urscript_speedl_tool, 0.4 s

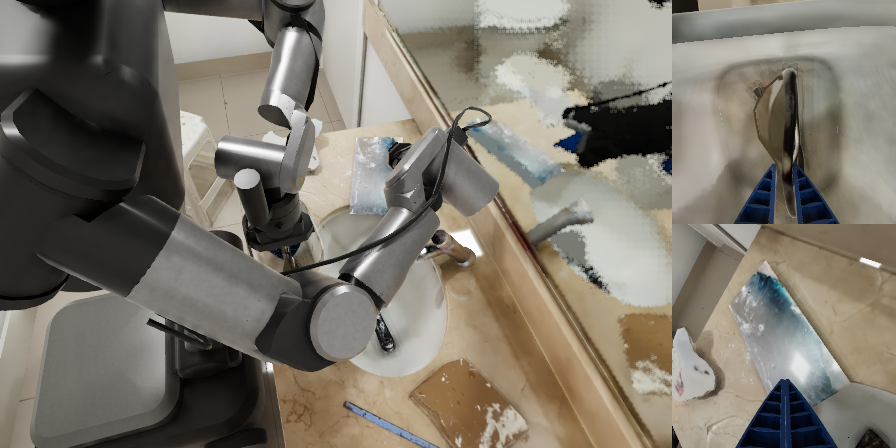R 144 599 534, -4 75 66, 71 49 -51, 0. L -95 685 390, 0 100 6, 95 -1 30, 12. Camera 740, 1 83 56, 100 -1 0

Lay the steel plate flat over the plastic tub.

speedl(in_tool([0.000, 0.000, 0.000, 0.00, 0.00, 0.00]), a=5) # right
rq_move(255) # right
speedl(in_tool([-0.001, 0.001, 0.000, 0.01, 0.01, 0.00]), a=5) # left
rq_move(186) # left
